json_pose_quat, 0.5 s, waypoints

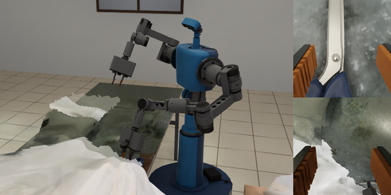R 467 -87 307, 42 15 -90, -89 24 -38, 36. L 540 319 37, 38 17 -91, 39 -92 0, 40. Camera 947 1737 904, -32 -88 -34, -94 34 0
{"right": {"position": [0.467, -0.087, 0.307], "rotation": [0.216, -0.611, 0.758, -0.074], "gripper": 0.036}, "left": {"position": [0.540, 0.319, 0.037], "rotation": [0.045, -0.958, -0.193, -0.208], "gripper": 0.040}}

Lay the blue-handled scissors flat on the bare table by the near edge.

{"right": {"position": [0.467, -0.087, 0.306], "gripper": 0.035}, "left": {"position": [0.542, 0.327, 0.032], "rotation": [0.044, -0.958, -0.192, -0.208]}}
